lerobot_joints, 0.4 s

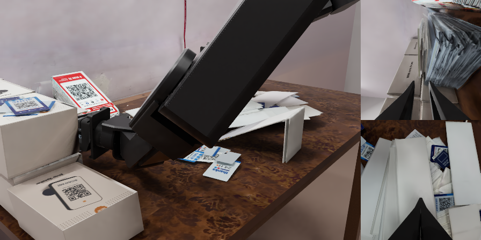R joints -61 27 91 -67 -60 23 35, 503 -76 81, 18 46 -87, 93 -36 0, 0. L joints 23 -31 -52 50 -43 42 -37, 535 389 83, 92 38 8, 8 1 -100, 25. Camera -189 734 358, 68 -65 -33, -69 -72 -1
{"right_j1.pos": -61.1, "right_j2.pos": 27.0, "right_j3.pos": 91.5, "right_j4.pos": -66.7, "right_j5.pos": -60.4, "right_j6.pos": 23.0, "right_j7.pos": 35.3, "right_grip.pos": 0, "left_j1.pos": 22.9, "left_j2.pos": -31.3, "left_j3.pos": -52.1, "left_j4.pos": 49.6, "left_j5.pos": -42.9, "left_j6.pos": 42.0, "left_j7.pos": -37.4, "left_grip.pos": 25}

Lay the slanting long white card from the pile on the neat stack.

{"right_j1.pos": -61.1, "right_j2.pos": 27.0, "right_j3.pos": 91.5, "right_j4.pos": -66.7, "right_j5.pos": -60.4, "right_j6.pos": 23.0, "right_j7.pos": 35.3, "right_grip.pos": 0, "left_j1.pos": 22.8, "left_j2.pos": -31.0, "left_j3.pos": -52.6, "left_j4.pos": 51.2, "left_j5.pos": -43.4, "left_j6.pos": 42.3, "left_j7.pos": -37.2, "left_grip.pos": 27}
